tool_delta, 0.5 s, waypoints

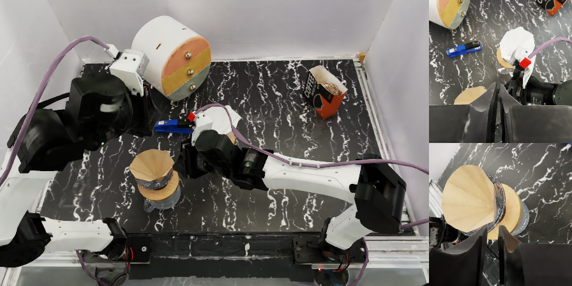R -121 750 394, -74 45 49, 67 47 58, 14. L -141 535 404, 41 46 79, 91 -15 -38, 0. Camera 952, -3 85 52, 100 4 0

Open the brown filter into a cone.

R515500445497498500512 L500500500500501500512
